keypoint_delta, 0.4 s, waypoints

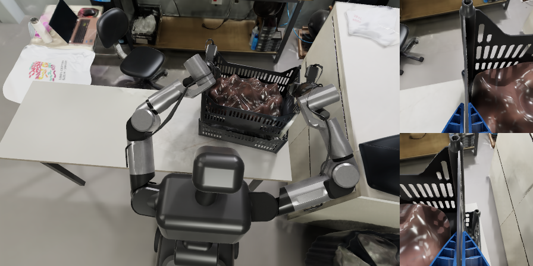R 464 843 662, 17 68 72, 97 0 -23, 4. L 61 842 758, 16 69 70, 97 1 -23, 4. Camera 1234, 2 89 46, 100 -2 0

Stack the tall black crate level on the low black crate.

R508500501505501499496502500 L509499505498499501506499499
